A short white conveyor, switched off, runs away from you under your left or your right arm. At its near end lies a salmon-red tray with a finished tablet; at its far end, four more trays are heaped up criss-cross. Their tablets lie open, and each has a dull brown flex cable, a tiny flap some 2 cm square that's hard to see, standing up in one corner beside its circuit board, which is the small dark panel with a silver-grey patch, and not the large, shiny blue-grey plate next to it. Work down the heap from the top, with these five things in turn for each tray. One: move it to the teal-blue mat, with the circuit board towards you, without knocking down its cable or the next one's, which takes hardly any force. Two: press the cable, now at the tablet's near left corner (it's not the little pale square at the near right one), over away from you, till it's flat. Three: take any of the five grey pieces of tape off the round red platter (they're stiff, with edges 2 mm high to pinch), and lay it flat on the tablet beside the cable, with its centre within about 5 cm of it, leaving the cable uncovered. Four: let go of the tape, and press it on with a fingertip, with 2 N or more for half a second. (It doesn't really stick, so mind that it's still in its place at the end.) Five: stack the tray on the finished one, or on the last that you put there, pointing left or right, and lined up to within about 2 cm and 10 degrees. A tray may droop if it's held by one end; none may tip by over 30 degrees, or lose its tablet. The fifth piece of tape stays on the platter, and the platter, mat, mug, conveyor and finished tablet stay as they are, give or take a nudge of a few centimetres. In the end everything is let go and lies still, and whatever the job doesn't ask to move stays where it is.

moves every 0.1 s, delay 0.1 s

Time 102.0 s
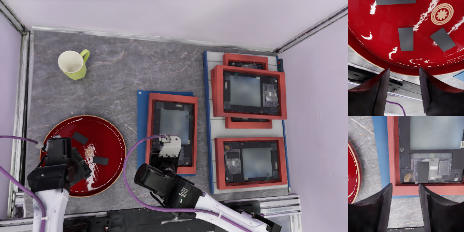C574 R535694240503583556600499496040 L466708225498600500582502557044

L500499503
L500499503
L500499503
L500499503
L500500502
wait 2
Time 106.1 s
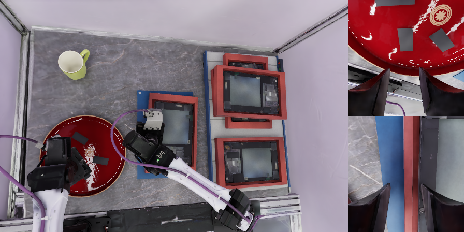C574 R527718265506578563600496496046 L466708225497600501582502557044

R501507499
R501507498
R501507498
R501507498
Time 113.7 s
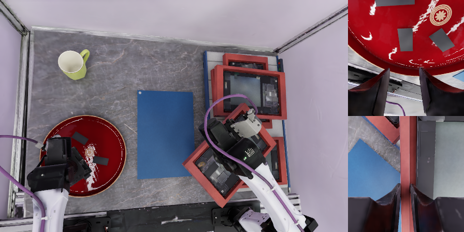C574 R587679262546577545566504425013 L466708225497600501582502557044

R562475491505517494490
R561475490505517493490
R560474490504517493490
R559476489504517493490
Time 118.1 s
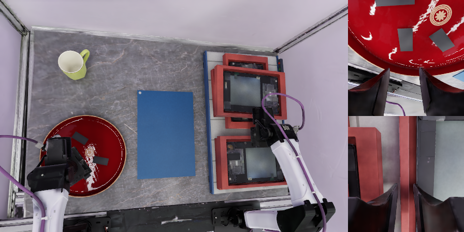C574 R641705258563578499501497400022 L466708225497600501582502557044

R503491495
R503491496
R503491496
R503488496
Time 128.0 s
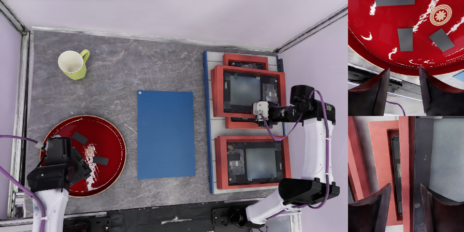C574 R630694281451587508504493600044 L466708225497600501582502557044

R501517498496499500500
R501516499496499500500
R500516499496499500500
R501514499497499500500
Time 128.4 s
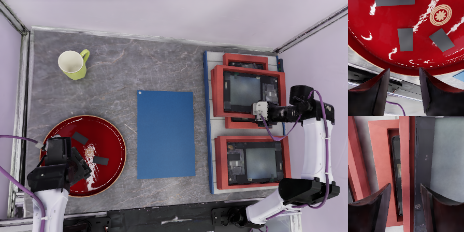C574 R630695280451587508504493600044 L466708225497600501582502557044

R501514499497499500500
R501514498497499500500
R500512499497499500500
R500511499497499500500
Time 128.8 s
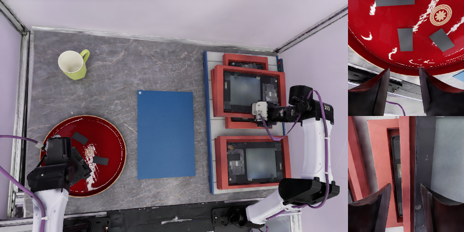C574 R630696280452587508504493600044 L466708225497600501582502557044

R500509499
R501507499
R501507499
R501507499
R500506499498500500465
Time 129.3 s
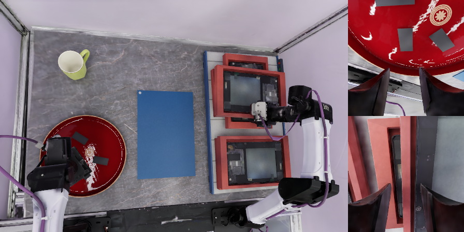C574 R630697280452587507503494600044 L466708225497600501582502557044

R501506499498500500465
R500505496497501500474
R500505494496501500500
R500504494496501500500
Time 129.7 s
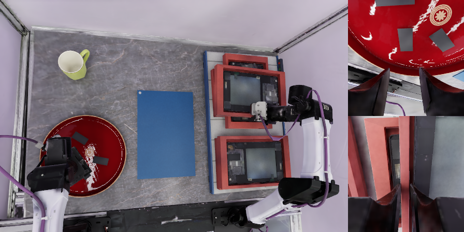C574 R630697281452587508503492600013 L466708225497600501582502557044

R500504494497501500500
R501506493496501500514
R500510493496501500500
R500510493496501500500
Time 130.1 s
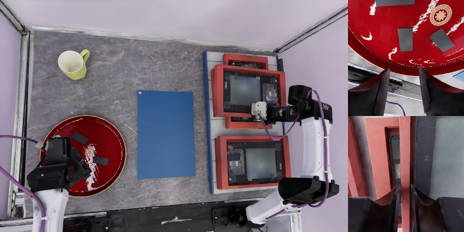C574 R630698281452587507503493600020 L466708225497600501582502557044

R500504497499501500489
R500505497499501500489
R500503497499501500492
R499502493
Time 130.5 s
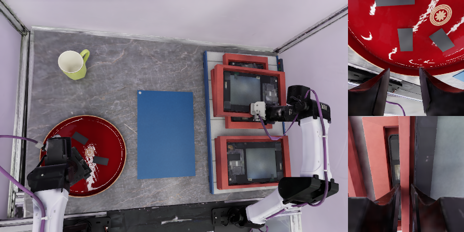C574 R630699282451587508503492600016 L466708225497600501582502557044

R499502493
R499502493
R499502493
R499502493
R499502493
R499502493
R499502493
R500502493
R500502493497501500485
R500502493497501500485
R499503494497501500487
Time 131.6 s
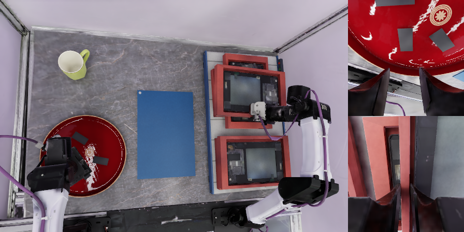C574 R630698281451587508503492600014 L466708225497600501582502557044

R499503494497501500487
R499502494497501500487
R499499495499501500490
R499496497500500500490
R499487501504500501490
R498477505508500501490
R497462508513499501490
R496447511518499501490
R495430510522499500490
R495430510522499500490
R494415510526499500490
R494422510524499500490
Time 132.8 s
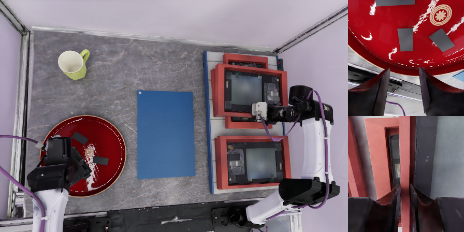C574 R630695281452587510503490599014 L466708225497600501582502557044

R484422507523502501490
R475424503521505502490
R476433503519505503490
R465441501517508504490
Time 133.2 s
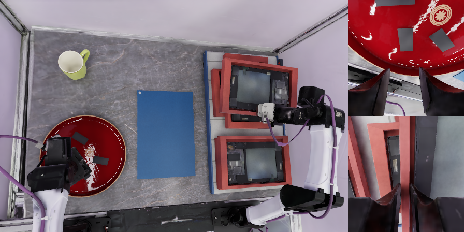C574 R629685281454587518506483598014 L466708225497600501582502557044

R456452499514511505490
R456459499512513505490
R453459501512515505490
R455458504514517505490
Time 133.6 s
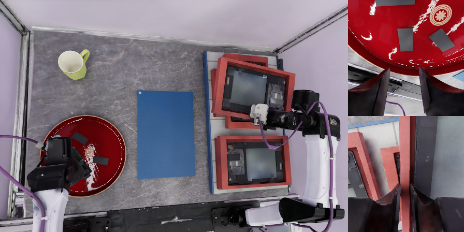C574 R617681277453586520514485598014 L466708225497600501582502557044

R458459505514519504490
R456459504513520505490
R455458505513521505490
R457459506513521506490
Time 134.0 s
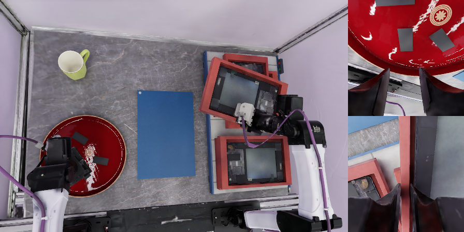C574 R604681273456587522528490595014 L466708225497600501582502557044

R457460505513521506490
R456460505513522507490
R457460506513522507490
R456460506514523507490
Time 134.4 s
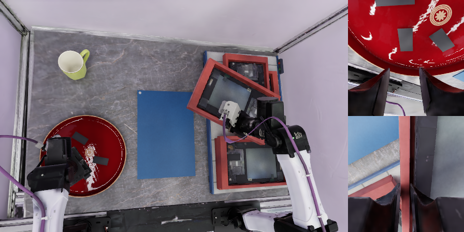C574 R591682270460588525543494590014 L466708225497600501582502557044

R455461507515524507490
R457461508515524507490
R456461508515524508490
R456462509515525508490
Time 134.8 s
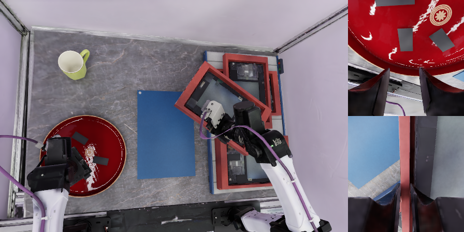C574 R577682266465589529558496582014 L466708225497600501582502557044

R458463511515525508490
R455465512515525507490
R453466515514526507490
R454467517514525507490
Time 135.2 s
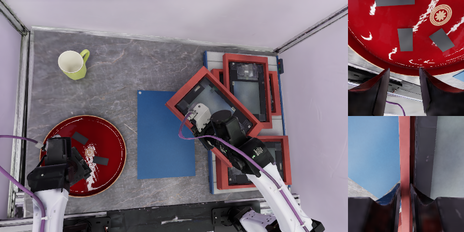C574 R565683262472590534571496570014 L466708225497600501582502557044

R454468515514525507490
R456468511513526507490
R460468509512526506490
R460472508511526506490
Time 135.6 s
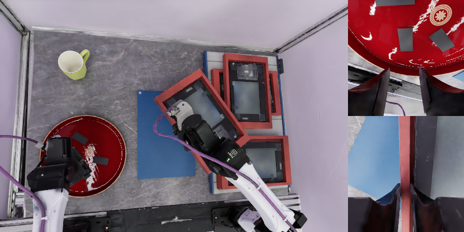C574 R550684261479589540582495556014 L466708225497600501582502557044

R462477507511526505490
R468480507510524504490
R471488507510524504490
R474494508510523504490
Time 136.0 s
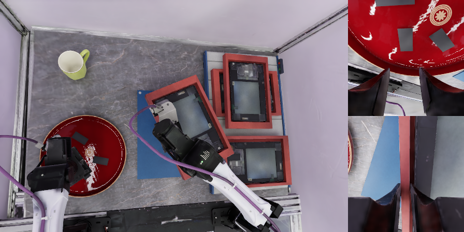C574 R536687260486589543591494541014 L466708225497600501582502557044

R477497509510523504490
R479502512510521503490
R480505513511520504490
R485501514511517504490
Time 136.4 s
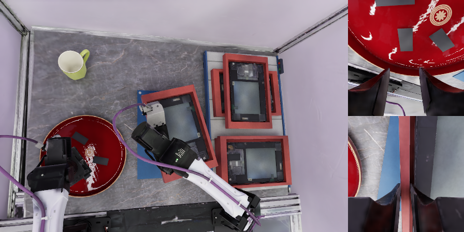C574 R528697259495590543597493525014 L466708225497600501582502557044

R489501516512516504490
R490501519512515505490
R490501522513514505490
R492504521512512504490
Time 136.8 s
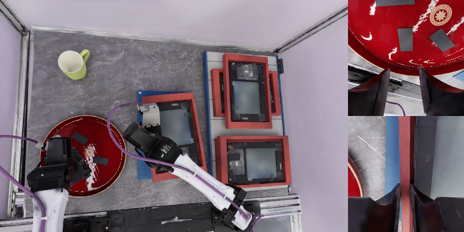C574 R526707260502590543599492512014 L466708225497600501582502557044

R495506518511510503490
R497505516510508502490
R498502514509506502490
R497498514509505503490
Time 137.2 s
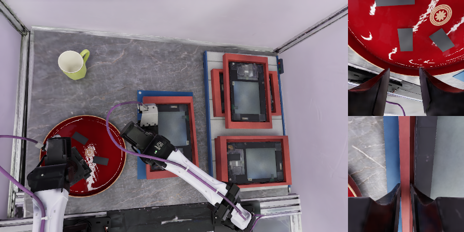C574 R525716261505590543600492505014 L466708225497600501582502557044

R498495513509504503490
R499494511507503503490
R500490509506503502514
R499487508506502502507
